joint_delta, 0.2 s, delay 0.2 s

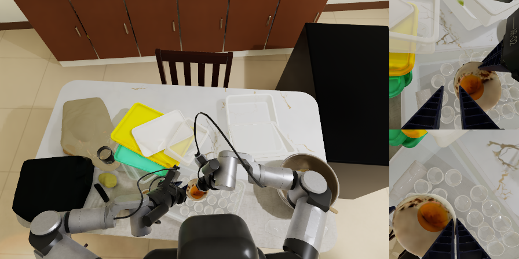R joints -71 -47 58 -113 -72 81 -40, 345 -38 127, 15 26 -96, 50 -85 -15, 5. L joints -53 71 -64 -143 30 54 22, 342 55 159, 52 -50 -69, -57 -81 16, 27. Camera 72 7 1215, 44 -1 -90, -6 -100 -2

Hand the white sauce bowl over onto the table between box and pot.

R568403482346550511707495 L492445540464554784316501
